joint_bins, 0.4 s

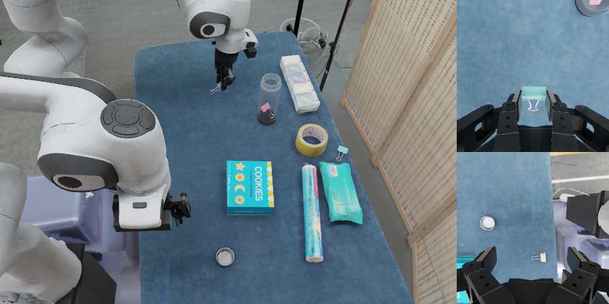R joints 1 -40 0 -155 0 112 46, 318 -239 302, -5 0 -100, -100 -1 5, 85. L joints -29 10 39 -134 -7 133 -47, 472 342 136, -14 0 -99, 31 -95 -4, 29. Camera 454 -563 999, 3 58 -82, 100 -4 0

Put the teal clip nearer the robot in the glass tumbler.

128 128 128 128 128 128 128 255 125 90 132 115 134 163 215 0
